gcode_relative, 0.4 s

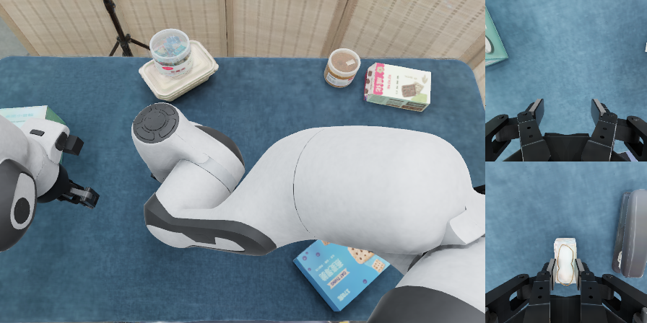R 445 139 56, -1 1 -100, -16 -99 -1, 24. L 379 341 152, 0 0 -100, -16 -99 0, 58. Camera 227 -2 827, 36 2 -93, 8 -100 1

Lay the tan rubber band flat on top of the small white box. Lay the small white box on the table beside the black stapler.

T1 G91 G1 X0.6 Y1.2 Z-0.5 A-0.2 B-0.2 C-0.2 S59.6
T2 G91 G1 X0.0 Y0.0 Z0.0 A0.0 B0.0 C0.0 S57.8
